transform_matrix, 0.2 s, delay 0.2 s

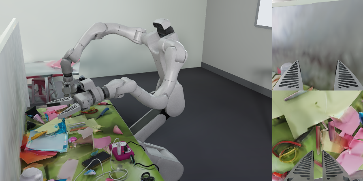R 411 -267 59, -5 -13 -99, 94 -35 0, 27. L 609 391 329, 98 19 -11, 20 -98 8, 119. Base. Camera 741 1530 821, -40 -85 -34, -91 42 0
right matrix: 0.343 0.938 -0.046 0.411 0.929 -0.346 -0.133 -0.267 -0.141 0.003 -0.990 0.059; gripper: 0.027
left matrix: 0.090 0.199 0.976 0.609 0.099 -0.977 0.190 0.391 0.991 0.079 -0.107 0.329; gripper: 0.119
base: 0.000 0.000 0.000

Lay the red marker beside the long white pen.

right matrix: 0.357 0.933 -0.048 0.411 0.923 -0.360 -0.137 -0.268 -0.145 0.004 -0.989 0.057; gripper: 0.029
left matrix: 0.089 0.199 0.976 0.608 0.099 -0.977 0.190 0.391 0.991 0.080 -0.106 0.329
